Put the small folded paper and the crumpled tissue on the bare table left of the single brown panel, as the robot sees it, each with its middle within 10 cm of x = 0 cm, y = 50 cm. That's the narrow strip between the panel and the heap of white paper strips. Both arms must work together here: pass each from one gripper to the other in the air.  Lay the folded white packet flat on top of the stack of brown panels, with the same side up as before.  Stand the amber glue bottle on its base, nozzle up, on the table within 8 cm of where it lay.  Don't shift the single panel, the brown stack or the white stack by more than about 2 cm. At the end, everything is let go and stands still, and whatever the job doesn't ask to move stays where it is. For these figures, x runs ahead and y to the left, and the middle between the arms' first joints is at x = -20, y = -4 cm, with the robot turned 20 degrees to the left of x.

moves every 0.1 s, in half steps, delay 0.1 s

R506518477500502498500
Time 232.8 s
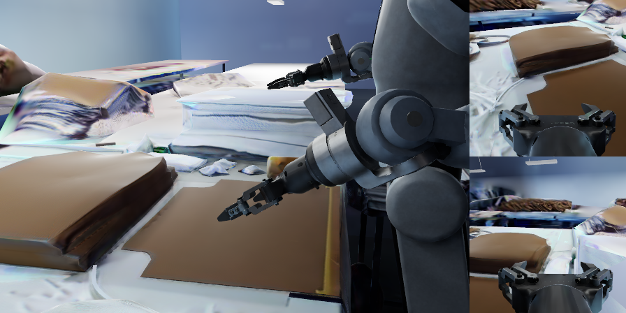C515 R519540589404529507508502600103e671547547 L495574425432557547557500582104e637543391

R514536455501504494500
R516542442499502494500e546462474
R519538444499502494500e549452481
R523548443499502492500
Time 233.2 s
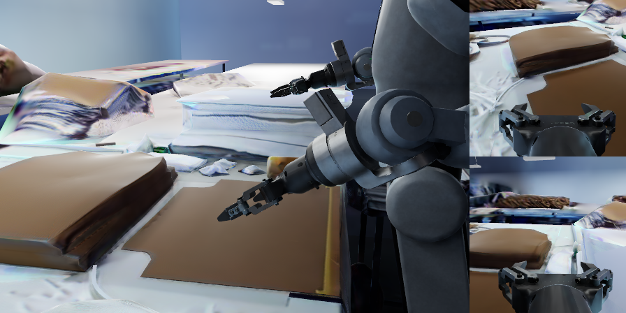C515 R523548580406533510511502599103e676543542 L495574425432557547557500582104e637543391

R519540448499502494500
R524544453499504494500
R529546454499504496500e538452473
R527546457497502494500e536452484
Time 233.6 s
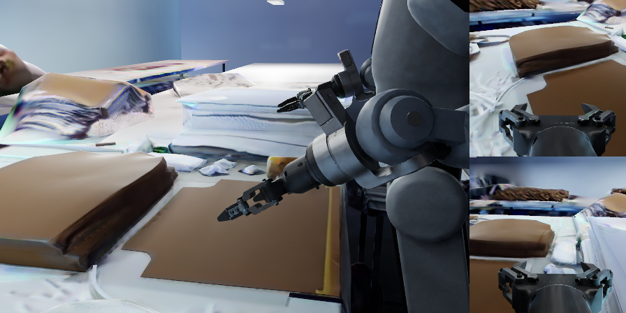C515 R527557571407535513515501599103e683536535 L495574425432557547557500582104e637543391

R530550460499502492500
R532548464
R533548466497502494500
R538554473499504492493
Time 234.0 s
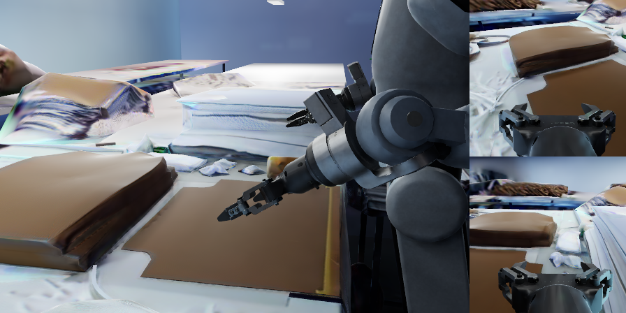C515 R533566564409539514516501599103e689527530 L495574425432557547557500582104e637543391

R539550477499504496493e523450494
R539552477497504494495e521452504
R525536483
R520526488500500498495
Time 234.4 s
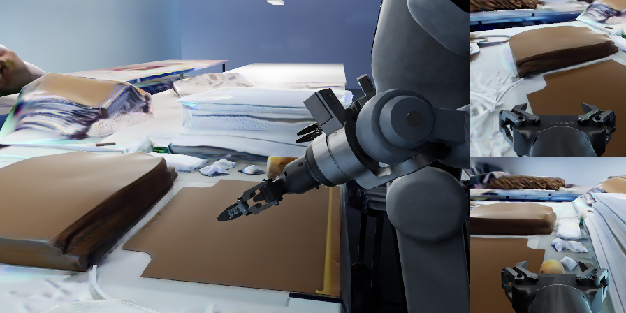C515 R540575560411542516518501598097e693520528 L495574425432557547557500582104e637543391

R521526492502500498495
R523530492e508478513
R517522493e507480519
R515520491500500498500
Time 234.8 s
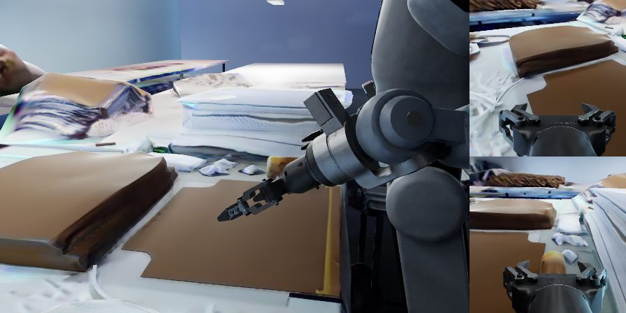C515 R543579558411542517518500598093e694517528 L495574425432557547557500582104e637543391

R513516494
R511514496500502498500
R511514496e502490512
R510514496e503488516
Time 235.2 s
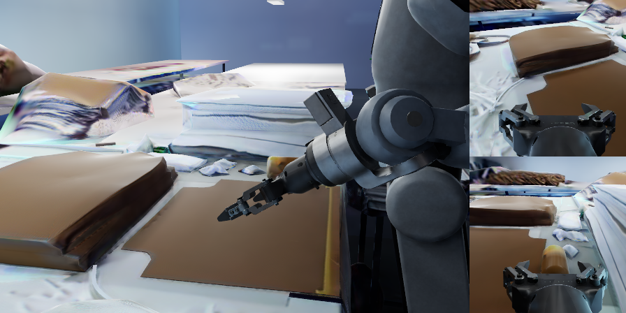C515 R545581558411543518520499598093e695515529 L495574425432557547557500582104e637543391

R509514494
R506508497
R502504498
hold
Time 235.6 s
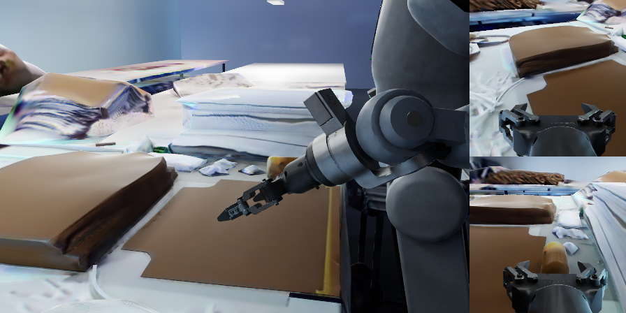C515 R546583557411543518519500598093e694515530 L495574425432557547557500582104e637543391

hold
R485520507499500492500
R468540514498500486500
R458534515499500492500
R462530513499500496500
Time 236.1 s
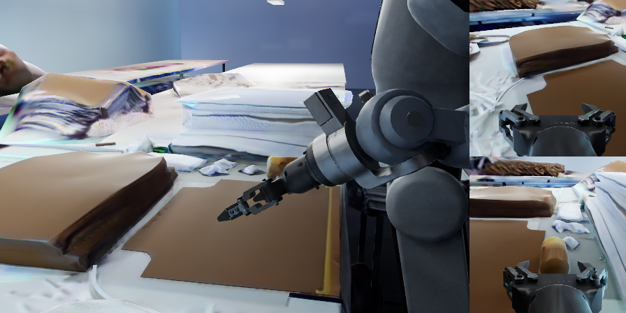C515 R543588559414549517520500598093e692520533 L495574425432557547557500582104e637543391

R479520506
R483516505499500496500
R483520505
R479516508500498498500
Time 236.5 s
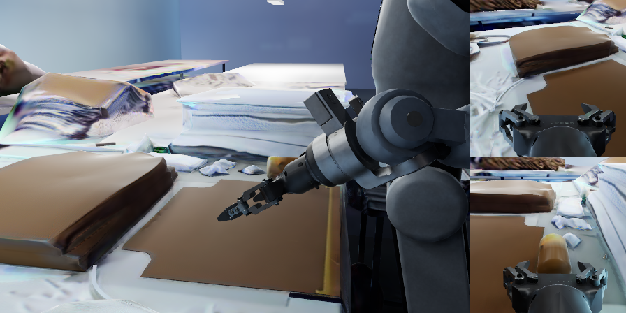C515 R537593560416551517520500598093e688529536 L495574425432557547557500582104e637543391

R485518505499500496500
R486512502
R488508500
R489510504
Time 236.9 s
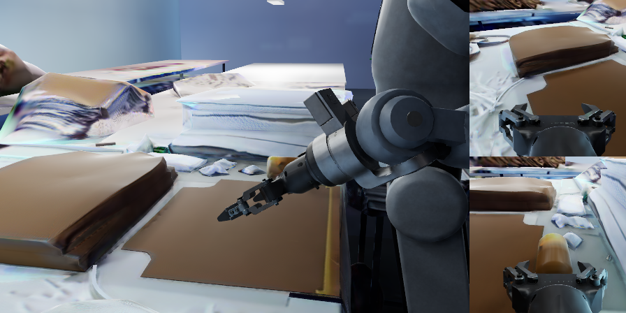C515 R535596561417553517520500598093e685533537 L495574425432557547557500582104e637543391

R489510504
R488510502
R494508501500500500460
R498504500500500500460
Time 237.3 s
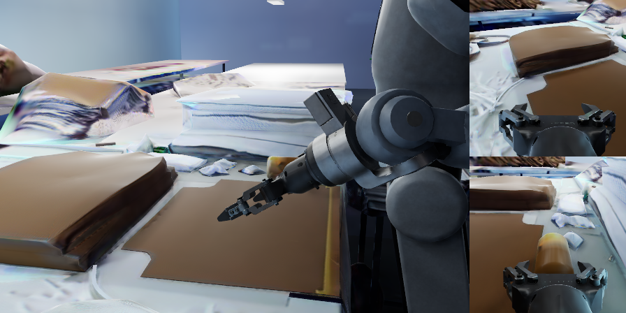C515 R533598561417553517520500598083e683535538 L495574425432557547557500582104e637543391

R500500500500500500460
R500498500500500500460
R500500500500500500460
R498500498500500500460
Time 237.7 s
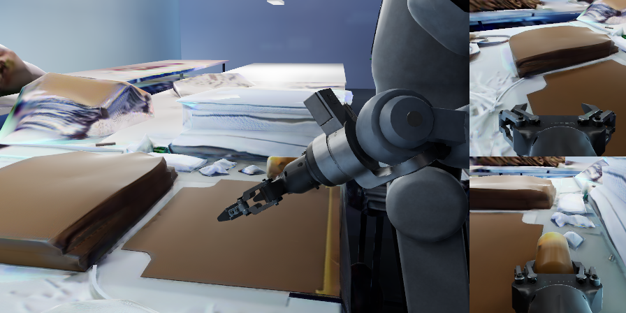C515 R533598561417553517520499598067e683535540 L495574425432557547557500582104e637543391

R500500500
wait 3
R492466499509488494490
R482434499518476489490
R458426515525472490490
R442440526525472490490
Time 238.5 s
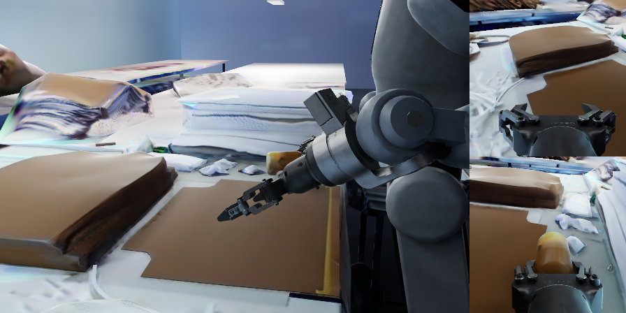C515 R532592562420558513509491599067e681534548 L495574425432557547557500582104e637543391

R437454535526472487490e431502636
R436458538526470487490e420484646
R459474523515482495490
R462480525513484494490
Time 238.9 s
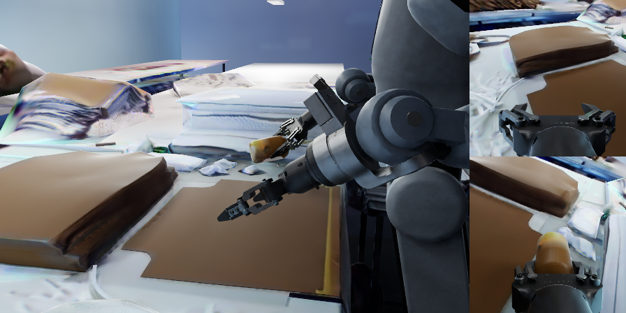C515 R521584568423564507488475596067e668533573 L495574425432557547557500582104e637543391

R453482531518478487490e412410645
R455476534519484493490
R461482531519482493490
R456486528520476486490e410404591
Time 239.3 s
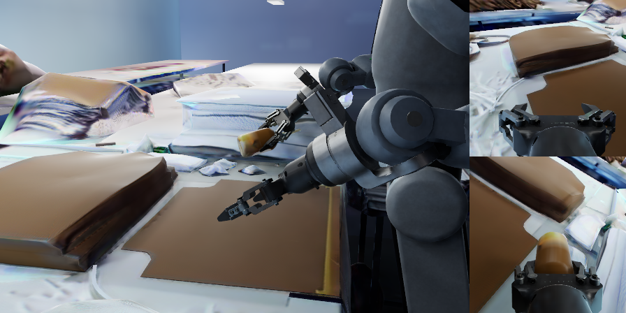C515 R513582571429570503471467590067e652519595 L495574425432557547557500582104e637543391

R447472544526472487490e403394584
R454476541526472487490
R463482531524472488490
R468482528525472490490
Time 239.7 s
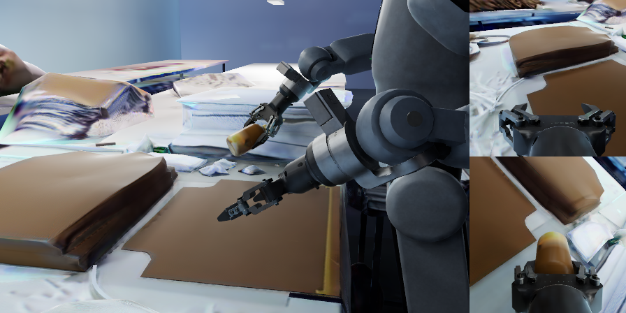C515 R505580577436577501449457574067e637505607 L495574425432557547557500582104e637543391

R478484522525472490490
R486488513525472490490e467494510
R490492504523472490490e471498507
R492492503523472490490
